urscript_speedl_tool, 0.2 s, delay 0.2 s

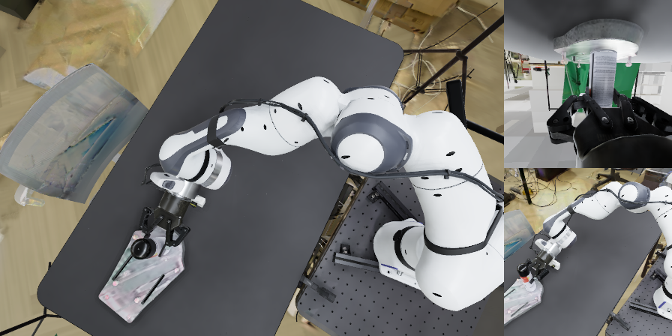R -271 867 -40, -45 19 -87, 89 -1 -46, 53. Camera 973, 0 98 21, 100 0 0

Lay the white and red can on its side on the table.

speedl(in_tool([0.000, 0.000, 0.002, 0.00, 0.00, 0.00]), a=5)
rq_move(215)
